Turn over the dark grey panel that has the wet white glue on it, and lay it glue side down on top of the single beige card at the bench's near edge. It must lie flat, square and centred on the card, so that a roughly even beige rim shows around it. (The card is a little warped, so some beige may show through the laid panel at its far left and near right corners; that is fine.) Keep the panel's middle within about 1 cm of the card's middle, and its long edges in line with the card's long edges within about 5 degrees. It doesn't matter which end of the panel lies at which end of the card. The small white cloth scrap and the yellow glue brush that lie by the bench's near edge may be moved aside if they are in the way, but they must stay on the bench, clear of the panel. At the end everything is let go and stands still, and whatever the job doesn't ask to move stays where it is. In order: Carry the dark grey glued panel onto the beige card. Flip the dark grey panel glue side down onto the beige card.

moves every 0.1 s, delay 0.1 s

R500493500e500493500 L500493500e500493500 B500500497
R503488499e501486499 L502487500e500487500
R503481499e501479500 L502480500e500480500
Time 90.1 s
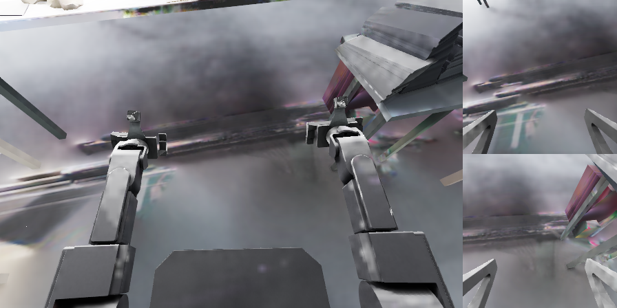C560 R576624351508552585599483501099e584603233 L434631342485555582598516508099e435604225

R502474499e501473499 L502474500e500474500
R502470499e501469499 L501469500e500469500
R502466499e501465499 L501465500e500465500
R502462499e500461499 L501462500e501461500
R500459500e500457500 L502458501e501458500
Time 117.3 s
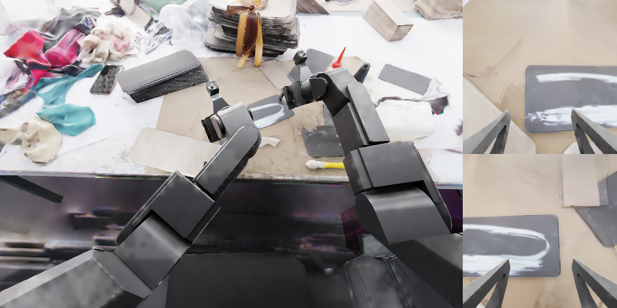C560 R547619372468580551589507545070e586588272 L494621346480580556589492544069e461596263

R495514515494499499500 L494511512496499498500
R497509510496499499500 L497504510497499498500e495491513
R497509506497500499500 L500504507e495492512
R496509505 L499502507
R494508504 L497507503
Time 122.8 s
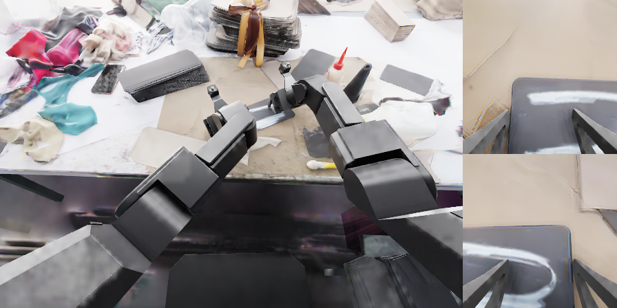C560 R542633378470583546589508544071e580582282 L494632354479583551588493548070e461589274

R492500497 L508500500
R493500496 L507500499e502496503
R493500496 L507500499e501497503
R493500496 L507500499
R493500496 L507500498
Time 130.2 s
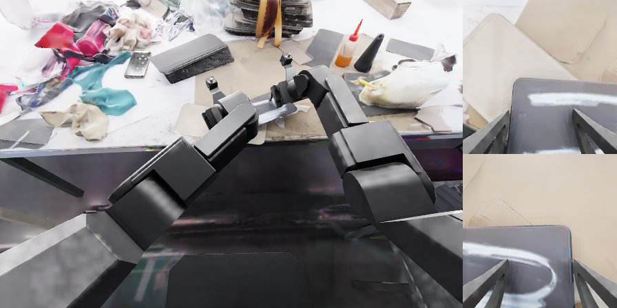C560 R542625378471584547590507543071e580584281 L493626355478584549587494550070e459585278

R494498499 L511493500 B489518496
R494498498 L511493500 B489517496
R494498498 L511493500 B489517496
R494498499 L511493500 B489517496
R494498498 L511493500 B489517496
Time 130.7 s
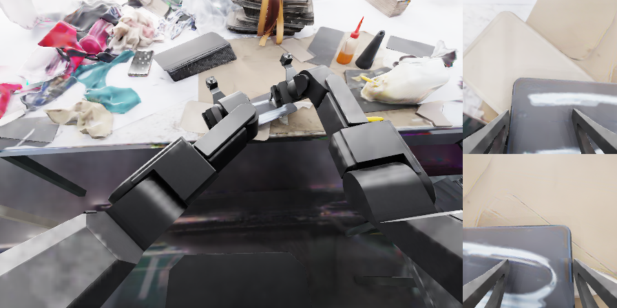C560 R542625378471584547590507543071e580584281 L493626355478584549587494550070e459585278

R494498498 L511493500 B489518496
R494498499 L511493500 B488518496
R494498499 L511493500 B488518496
R494498498 L511493500 B488518496
R494498498 L511493500 B488518496
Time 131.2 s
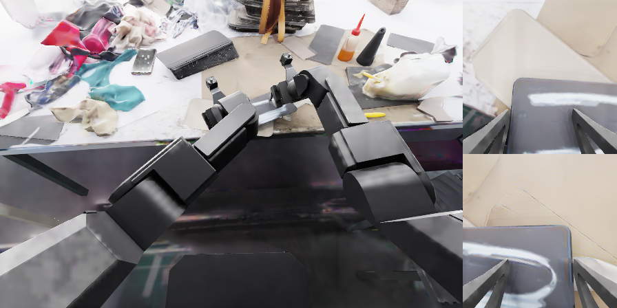C560 R542625378471584547590507543071e580584281 L493626355478584549587494550070e459585278

R494498499 L511493500 B489518496
R494498498 L511493500 B489518496
R494498498 L511493500 B489517496
R494498499 L511493500 B489517496
R494498499 L511493500 B489517496
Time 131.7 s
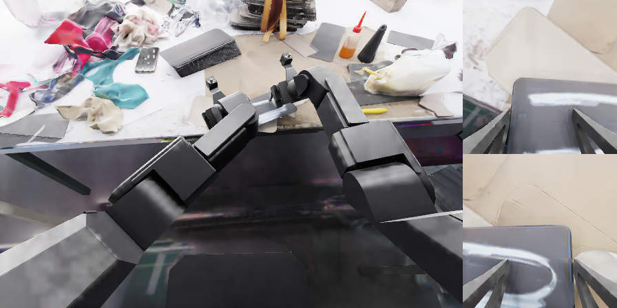C560 R542625378471584547590507543071e580584281 L493626355478584549587494550070e459585278

R494498498 L511493500 B489517496
R494498498 L511493500 B489518496
R494498498 L511493500 B491514497
R494498499 L511493500 B494509498
R494498499 L511493500 B497505499
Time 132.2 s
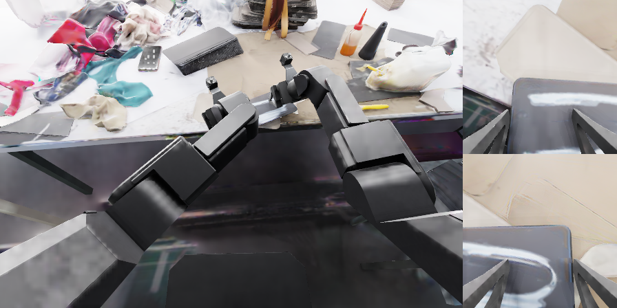C560 R542625378471584547590507543071e580584281 L493626355478584549587494550070e459585279

R494498498 L511493500
R494498499 L511493500
R494498499 L511493500
R494502498 L511496500
R494505498 L511500500
R494509498 L511504498
R494512497 L512507496
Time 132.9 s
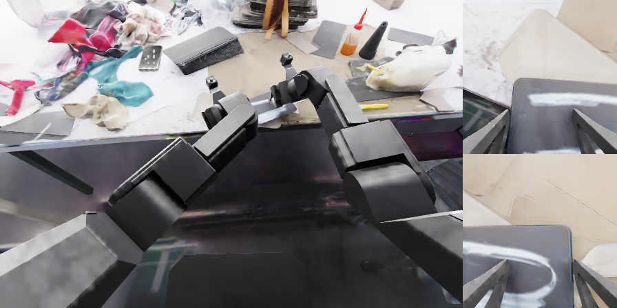C560 R542626378471583547590507543071e580584280 L493626356477583551587494549070e459586278

R494512497 L513508496498501498500
R494507497 L512506496
R493506498 L512505497
R493506498 L512506497500501497500
R493509498 L512507496500501497500
